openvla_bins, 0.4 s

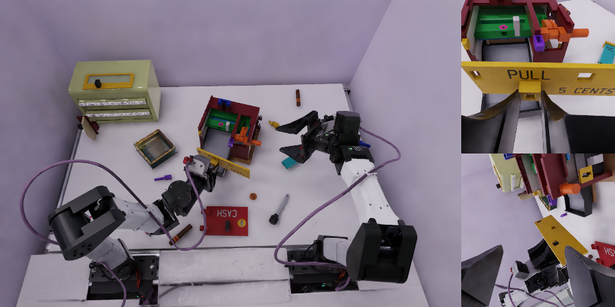R 159 -46 869, -68 -29 68, 25 77 58, 75. L -57 37 927, 46 -74 49, 89 36 -28, 24. Camera 958, 1 -51 -86

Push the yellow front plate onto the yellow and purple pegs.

138 119 142 116 132 140 219 123 116 145 123 112 116 0
